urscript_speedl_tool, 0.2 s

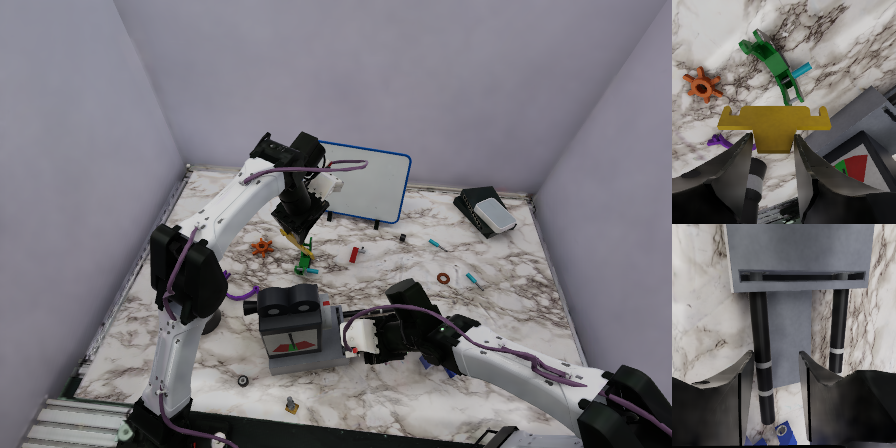R 106 752 283, -60 78 20, -13 -34 93, 41. L -71 648 497, 18 96 20, 74 0 -67, 37. Camera 810, 2 78 63, 100 -3 0

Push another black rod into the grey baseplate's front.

speedl(in_tool([-0.004, -0.002, -0.048, -0.01, -0.05, 0.03]), a=5) # right
rq_move(138) # right
speedl(in_tool([0.000, 0.000, 0.000, 0.00, 0.00, 0.00]), a=5) # left
rq_move(195) # left
